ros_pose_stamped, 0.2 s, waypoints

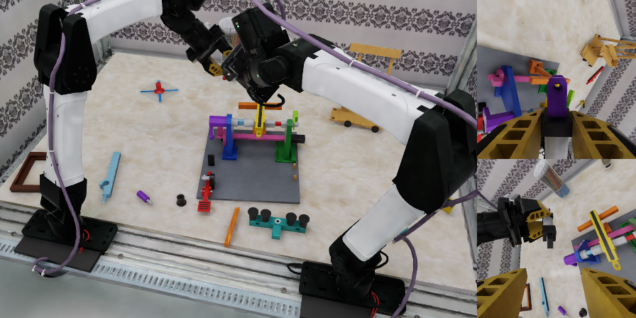R 271 -30 288, 72 40 -57, -8 -77 -63, 55. L 399 44 222, 22 -58 -78, 42 -67 61, 26. Camera -433 -181 755, 69 17 -70, 23 -97 -1
right_pose: {position: {x: 0.2707, y: -0.0299, z: 0.2881}, orientation: {x: -0.871, y: 0.166, z: -0.354, w: 0.297}}
right_gripper: {position: 0.0548}
left_pose: {position: {x: 0.3994, y: 0.0436, z: 0.2220}, orientation: {x: 0.912, y: 0.245, z: 0.035, w: 0.327}}
left_gripper: {position: 0.0256}

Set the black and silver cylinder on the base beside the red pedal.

right_pose: {position: {x: 0.2763, y: -0.0235, z: 0.2899}, orientation: {x: -0.862, y: 0.173, z: -0.364, w: 0.306}}
right_gripper: {position: 0.0557}
left_pose: {position: {x: 0.3735, y: 0.0299, z: 0.2392}, orientation: {x: 0.905, y: 0.246, z: 0.011, w: 0.348}}
left_gripper: {position: 0.0000}
